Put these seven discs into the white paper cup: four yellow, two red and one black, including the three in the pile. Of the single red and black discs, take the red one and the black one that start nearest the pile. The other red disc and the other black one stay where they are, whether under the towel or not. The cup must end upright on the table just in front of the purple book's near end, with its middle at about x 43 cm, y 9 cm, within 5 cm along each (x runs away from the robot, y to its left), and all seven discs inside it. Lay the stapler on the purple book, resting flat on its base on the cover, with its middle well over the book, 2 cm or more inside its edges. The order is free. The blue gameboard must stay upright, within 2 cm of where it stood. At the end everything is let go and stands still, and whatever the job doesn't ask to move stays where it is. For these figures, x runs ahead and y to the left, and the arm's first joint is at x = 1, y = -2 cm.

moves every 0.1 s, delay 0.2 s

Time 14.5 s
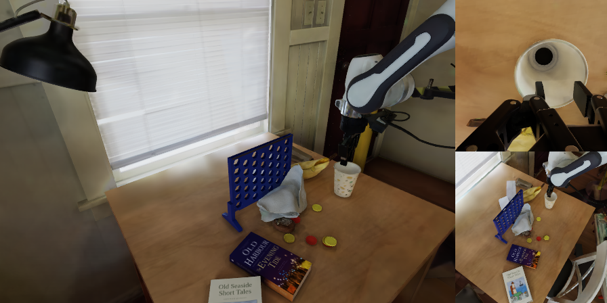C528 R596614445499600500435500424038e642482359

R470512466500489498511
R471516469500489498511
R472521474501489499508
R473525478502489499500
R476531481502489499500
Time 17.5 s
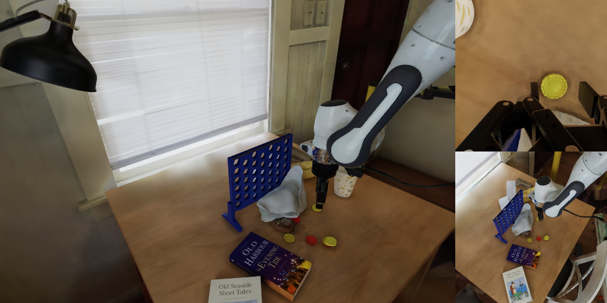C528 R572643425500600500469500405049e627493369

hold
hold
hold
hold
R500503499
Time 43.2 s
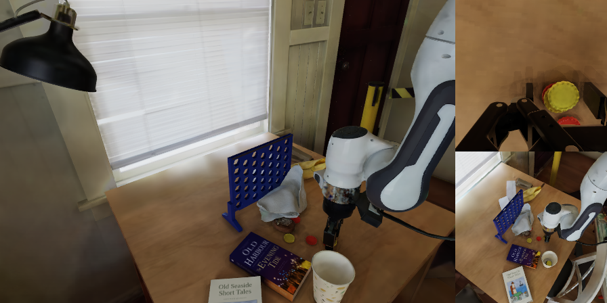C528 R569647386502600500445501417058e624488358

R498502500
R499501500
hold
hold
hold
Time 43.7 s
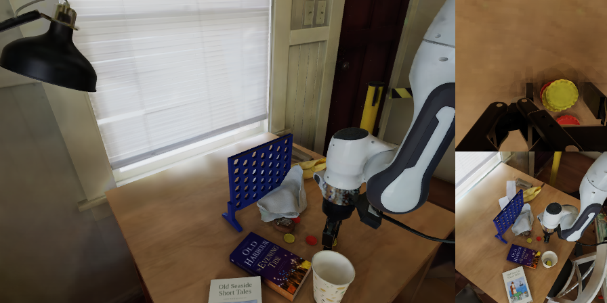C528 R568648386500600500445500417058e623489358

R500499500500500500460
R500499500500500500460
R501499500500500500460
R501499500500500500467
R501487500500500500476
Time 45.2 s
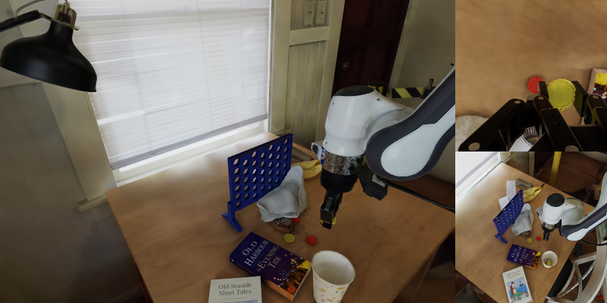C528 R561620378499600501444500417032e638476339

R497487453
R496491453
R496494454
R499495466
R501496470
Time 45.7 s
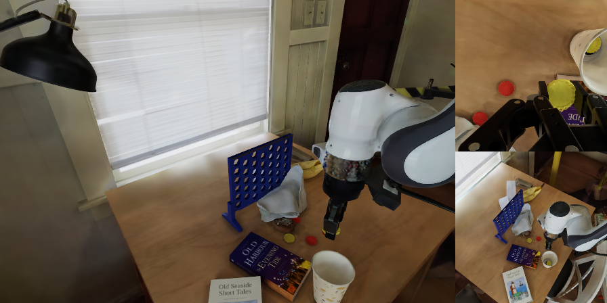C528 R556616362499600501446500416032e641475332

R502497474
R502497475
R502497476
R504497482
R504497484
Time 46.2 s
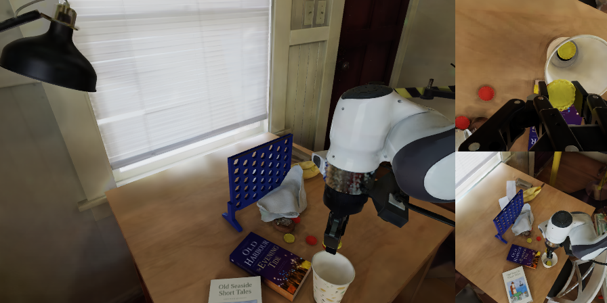C528 R554616354499600501446500416032e641475330

R504497486
R504497486
R503497485
R503497484
R503497485
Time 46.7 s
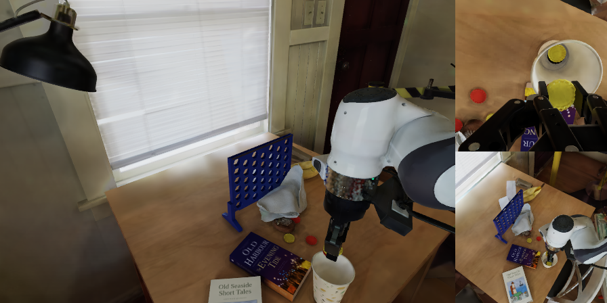C528 R553616350499600501445500416032e641475329

R504497488
R505497491
R505497494
R505497494
R504497495
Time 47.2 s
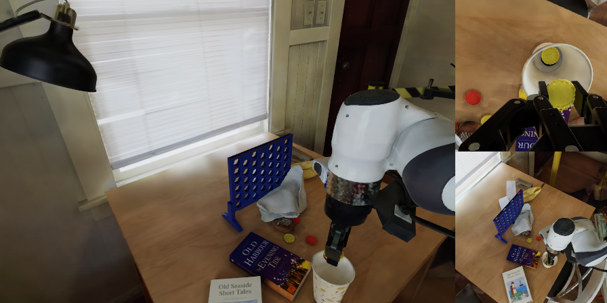C528 R552616348499600501445500416032e641475328

R503497497
R502498500
R502499501
R502500502
R502501501
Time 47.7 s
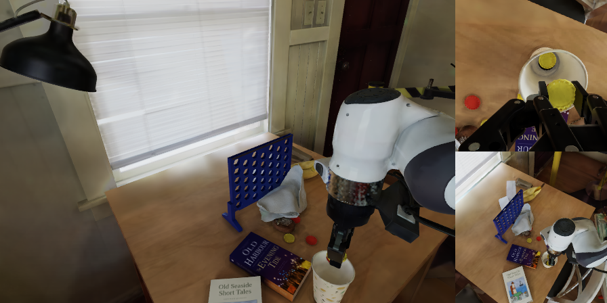C528 R553615346500600500444500417032e642474327

R502502501
R501501501
R500501502
hold
hold
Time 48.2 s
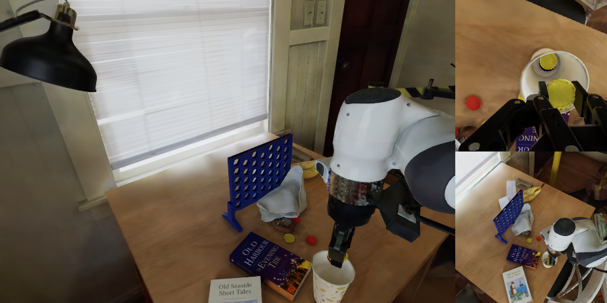C528 R554615347501600500445500417032e642474327

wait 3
R497509500
R495517500
R495528500
R495538501
R495541500
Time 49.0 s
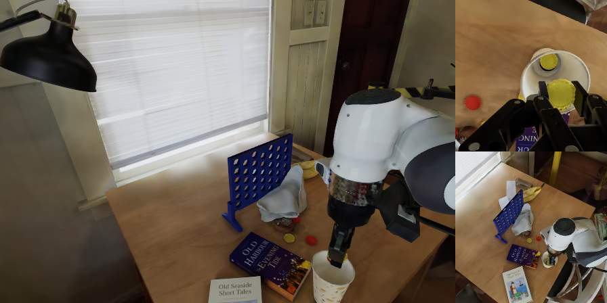C528 R554616347500600500445500416032e640475329

R495540500
R495529500
R495519501
R494511502500502500514
R493506502501502500506
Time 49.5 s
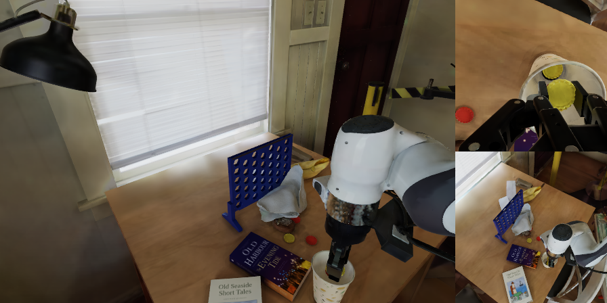C528 R554627346501600499446499416032e634477335

R493491503501501501506
R494478501
R497460501
R501445501
R505451511
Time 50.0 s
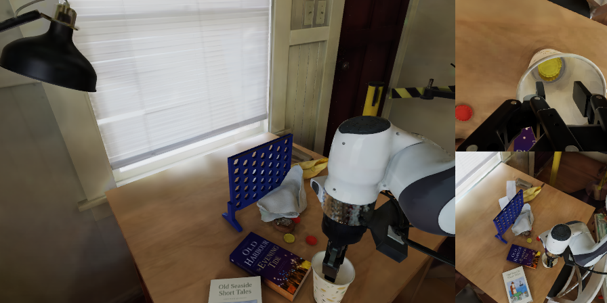C528 R552625347499600499444499417037e635477335

R508464521
R511486530
R512503536
R512514539498499498511
R510519541498499498511
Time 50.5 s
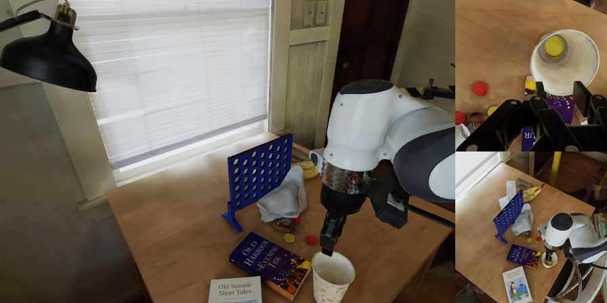C528 R552613355498600501444500417037e641475330

R505521541499498498509
R502522541
R500523541
R499523541
R499526540
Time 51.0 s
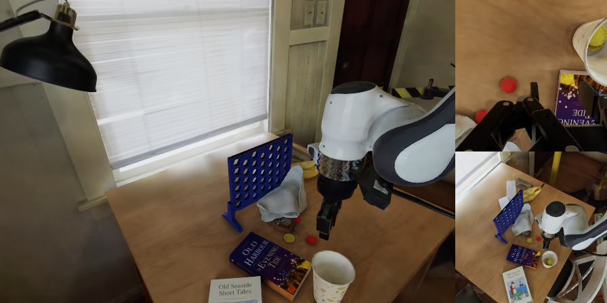C528 R556618371500600501443501418049e638476337

R499528538
R499534534
R498537529
R497530520
R496530513
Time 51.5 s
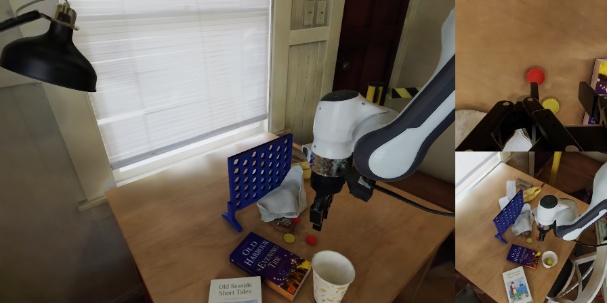C528 R557627385501600501443501418049e632480347

R496527510
R497525508
R497523507
R497517505
R497514503
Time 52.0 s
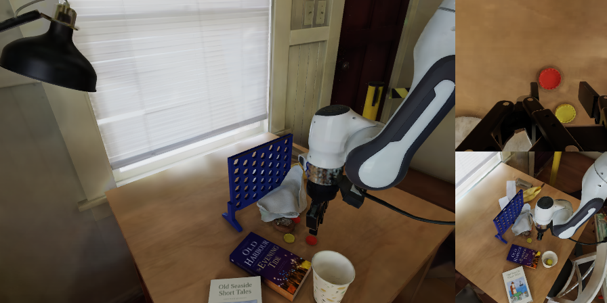C528 R557636389501600500444500417049e627485355

R496512501
R497512500
R497513500
R497514500
R497514501
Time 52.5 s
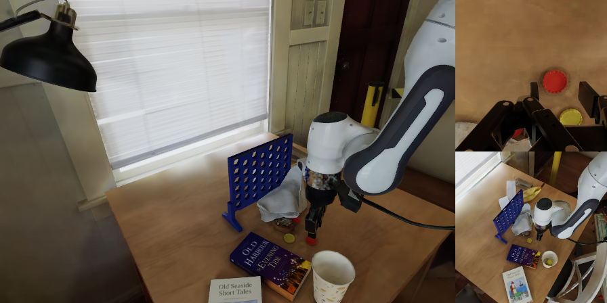C528 R557640390500600500445500417049e625488358

R497511501
R498507500
R498505500
R498503500
R498502500
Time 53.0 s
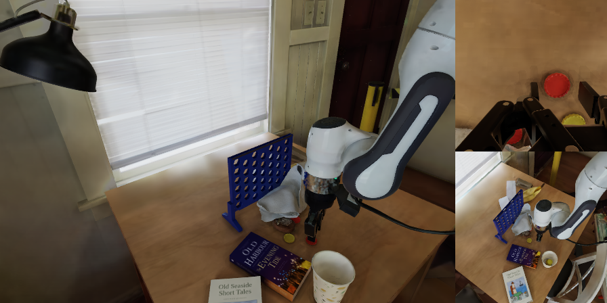C528 R557643390500600499445500417049e623489359

R498503500
R498503499
R499502499
hold
hold
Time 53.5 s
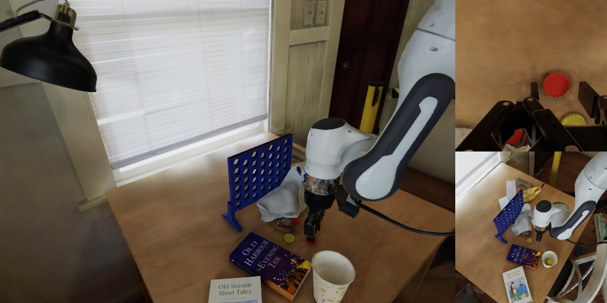C528 R556644390501600500445500417049e623490359

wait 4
R500503500
R499507500
R499509500
R499510500
R499510500
R498510500
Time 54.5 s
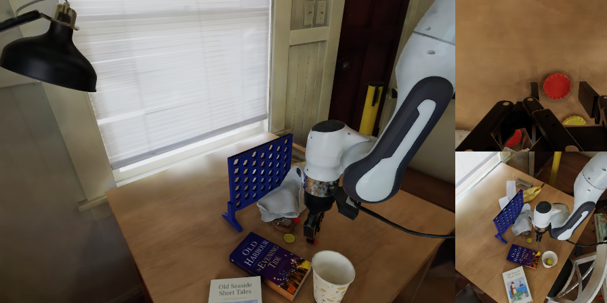C528 R556645390501600500445501417049e622491360

R498509500
R498507500
R499504500
R499502500
hold
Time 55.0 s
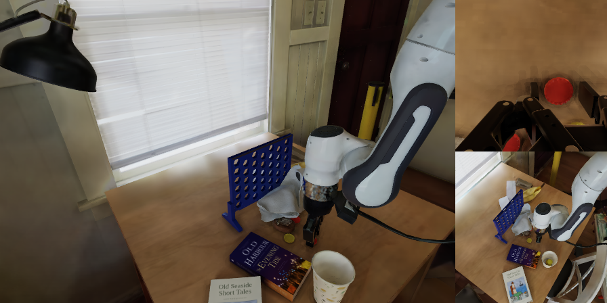C528 R556648390501600500445500417049e620492361

hold
hold
R499500500500500500464
R500500500500500500465
R500500500500500500467
R500500500500500500477
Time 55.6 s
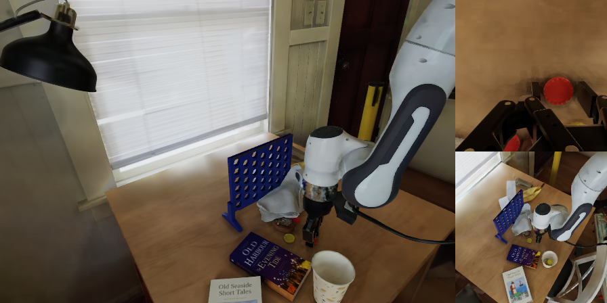C528 R556648390501600500445500417037e620492361

R500500500500500500483
R500500500500500500483
R500500500500500500483
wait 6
R500488500500502500490
R500475499500504500490
R500454495500507500490
R502435488499510500490
R504427478499512499490
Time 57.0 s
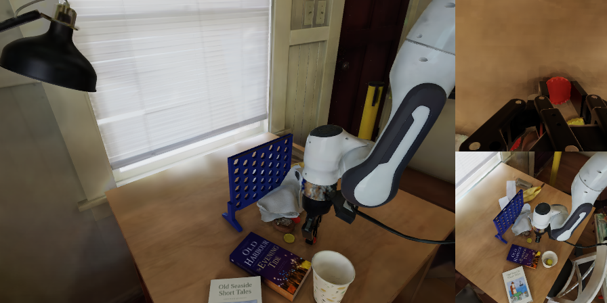C528 R554646391500600501443500418030e622490359

R509426469499512499490
R512438462499511499490
R514451458499510499490
R515464455499509498490
R513472453499509498490
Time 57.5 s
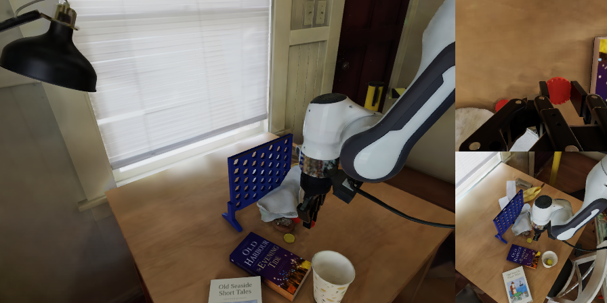C528 R551624383498600501432500426030e631481347

R512479451499509498490
R510482450498509498490
R510487450498509499490
R510489452499509499490
R511492464499507499490
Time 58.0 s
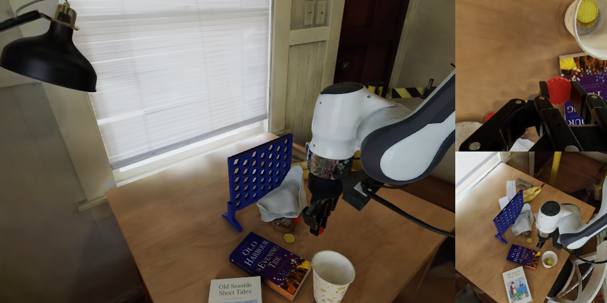C528 R550617367499600501425500433030e636477337

R511494469499506499490
R511495473499506499490
R510495475499506499490
R509496476499505499490
R509495482499504499490
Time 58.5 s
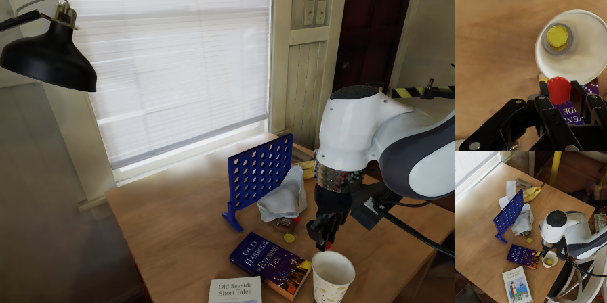C528 R550616356499600500421500439030e638476333

R510495485499503499490
R510495486499503499490
R510496486499503499490
R510496485499503499490
R509496484499503499490
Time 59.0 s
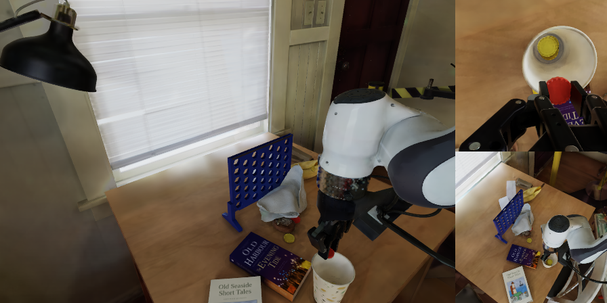C528 R550616351499600500419499441030e639475331

R509496485
R509495489
R510495492
R510495494
R511496495
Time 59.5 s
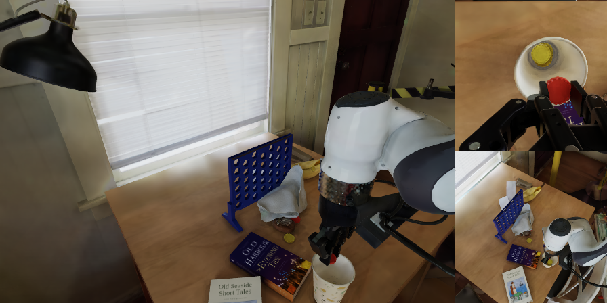C528 R550616348499600500418499442030e639475330

R511496495
R511496495
R509496496
R507496498
R505497500
R502499502
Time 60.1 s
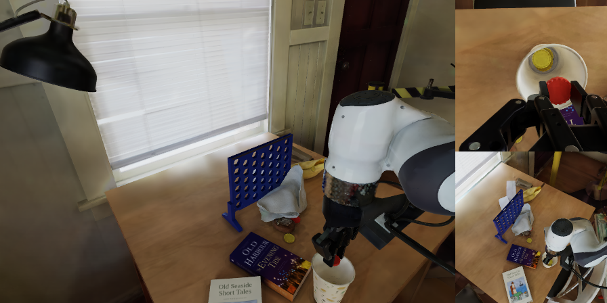C528 R552615347500600500417499444030e640475329

R500501502
R499502502
R499502501
R498502500
R498502499
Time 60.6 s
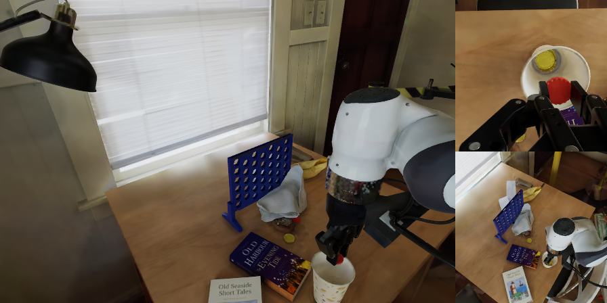C528 R553615347500600500417500444030e642474328

R498502499
R498502499
R498502499
R498502499
R498501499
R497500500
R497500500
R497499500
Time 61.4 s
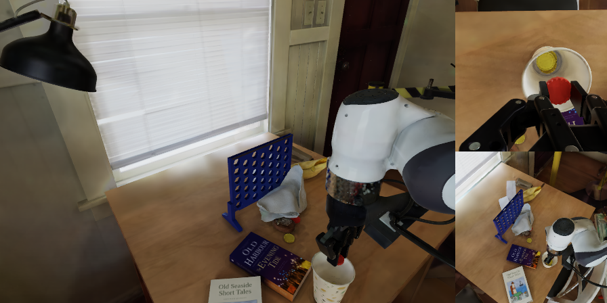C528 R553615347500600499418500443030e641475328

R498500500
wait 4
R499508500
R499517499
R499527500
R499535501
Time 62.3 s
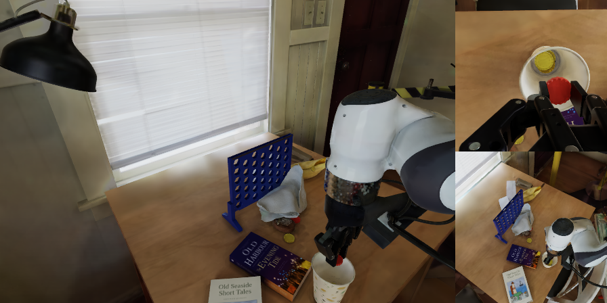C528 R552616347500600499418499443030e639475330

R500536502
R501535502
R501524503
R500514503
R499505503502501501514
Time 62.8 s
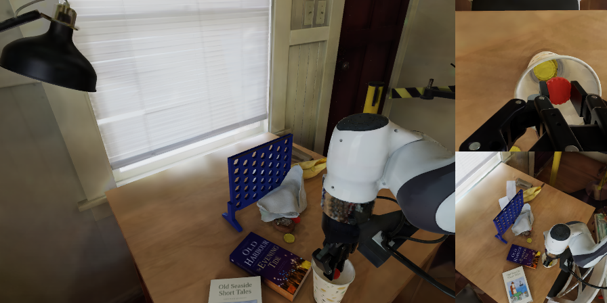C528 R553627346501600498418499443030e633478336

R498500504503501501508
R499486504503501501508
R500472504503502501500
R501455504504504501500
R503441503505507501500
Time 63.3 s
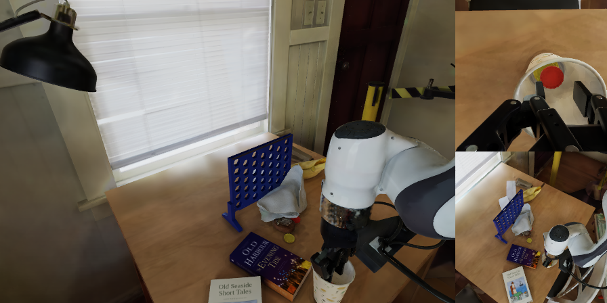C528 R551628346500600498417499444038e633478336

R503450512505507501500
R503466520505506501500
R502490528504507500500
R501509535503508499500
R498520540503509499511
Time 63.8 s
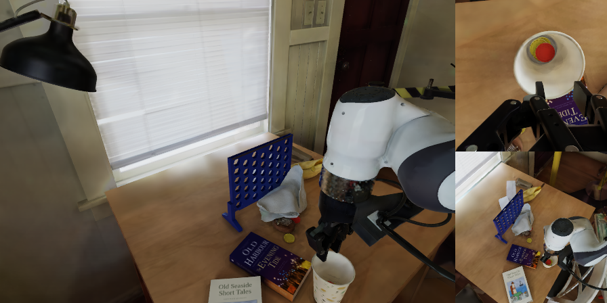C528 R549613351497600503413499450038e639475331

R493525541503508500511
R489528540503508501509
R487529539502508501500
R486528539502508501500
R485528539503508501500
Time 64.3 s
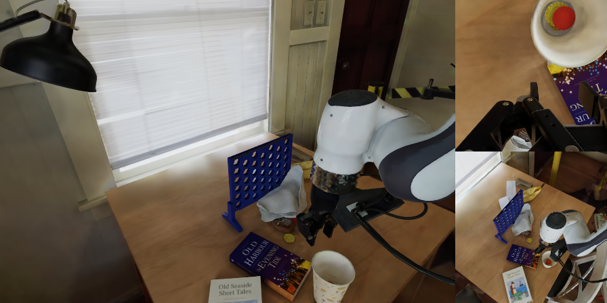C528 R548620366498600508409501459049e634478338

R485527539503508502500
R485527539503508502500
R485527538503508502500
R485526536503508501500
R487520526503506501500
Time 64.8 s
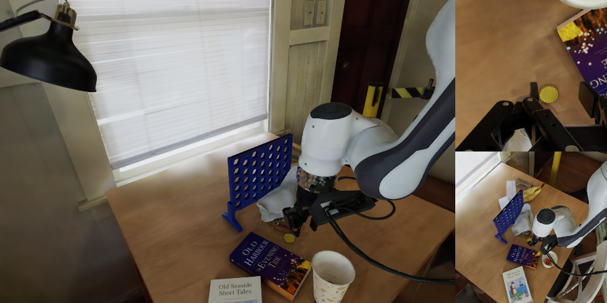C528 R545629381497599512405501469049e626483349

R488520520503505501500
R489519516503504501500
R491518514503503501500
R492516513502503501500
R494512509
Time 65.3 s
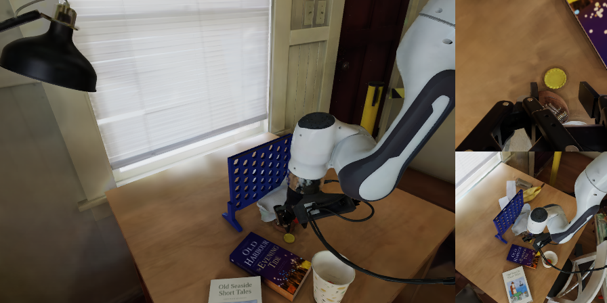C528 R542636390497599514403501476049e620489355

R495511506
R496510503502501501500
R496510502503502501500
R497511501503502501500
R497511501
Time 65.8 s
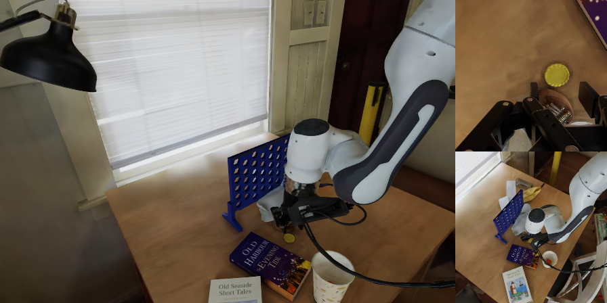C528 R541640393497599515402500479049e617492357

R497511501
R497508502
R497505502
R497502501
R498501500
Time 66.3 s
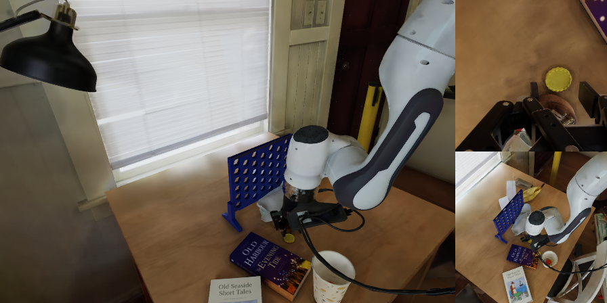C528 R541643393497599516402501480049e615494357

R498500500
hold
hold
hold
hold
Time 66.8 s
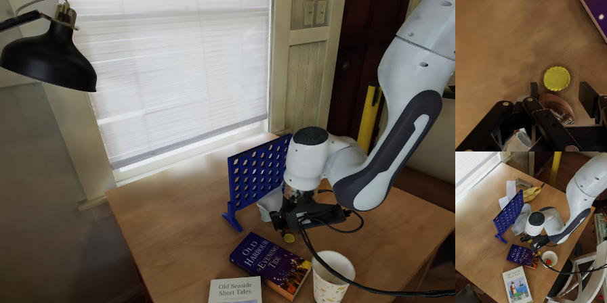C528 R540643393497599517402500480049e614494357

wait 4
R500504499
R500507499
R499510499
R499510500
R498510500
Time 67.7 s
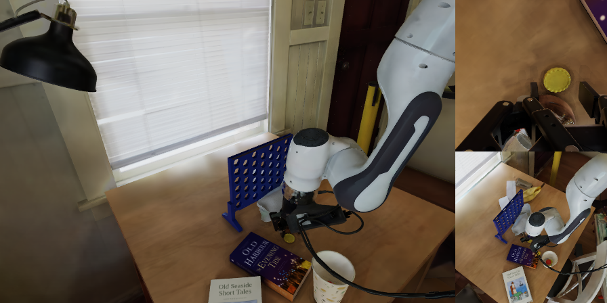C528 R540645393497598517402500480049e613495357

R497510501
R497509501
R497506501
R497503501
R498501501
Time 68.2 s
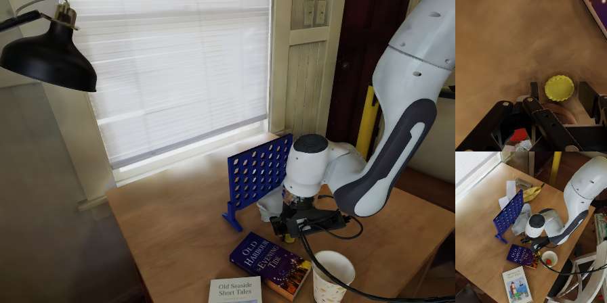C528 R540648393497599517402500480049e612496358

R498500501
hold
hold
hold
hold
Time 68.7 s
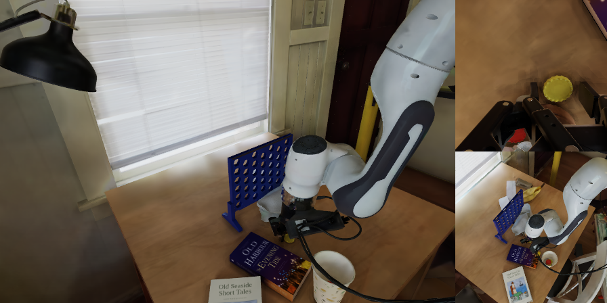C528 R540648393497598517402500480049e611497358

hold
R500500500500501500464
R500500500500501500464
R500500500500500500467
R500500500500500500476
R501500500500500500483
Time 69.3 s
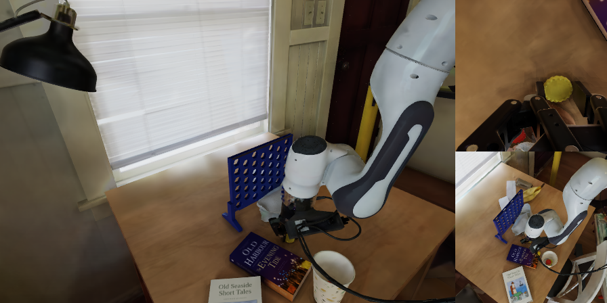C528 R539648393496598517402500480030e611497358

R501500500500500500483
R501500500500500500483
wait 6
R501487500499500499490
R502474499499499499490
R504454492497497499490
R507436484495496498490
R513433475495495498490
R519437467495495497490
